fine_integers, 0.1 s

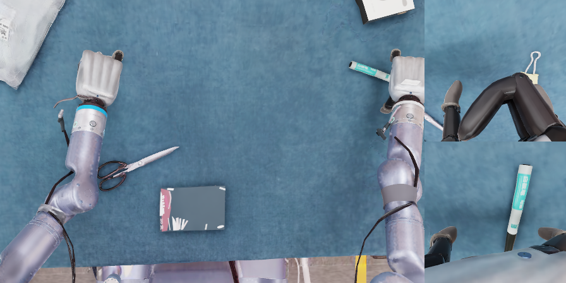R 584 -455 46, -3 1 -100, 98 -21 -3, 104, tips -13 69 146, -15 167 138, -22 84 85, -39 81 76, -54 84 60. L 589 184 39, -3 2 -100, 97 -24 -3, 105, tips 10 72 144, 16 169 138, 26 84 89, 39 86 72, 55 87 60. Camera 442 -9 946, 2 -5 -100, -1 -100 5
58412,-45501,4646,-24202,-19600,295,10399,-1252,6917,14586,-1550,16707,13816,-2193,8391,8485,-3913,8113,7606,-5442,8392,6026,58853,18402,3946,-24466,-19243,182,10498,976,7159,14436,1630,16851,13828,2555,8366,8885,3882,8646,7199,5518,8746,6023

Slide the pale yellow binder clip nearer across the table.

58415,-45507,4654,-24214,-19596,290,10400,-1251,6917,14586,-1550,16708,13816,-2192,8391,8484,-3913,8113,7606,-5442,8392,6026,58656,18712,3396,-24451,-19374,273,10437,976,7159,14436,1630,16852,13827,2555,8366,8885,3882,8646,7199,5518,8746,6023
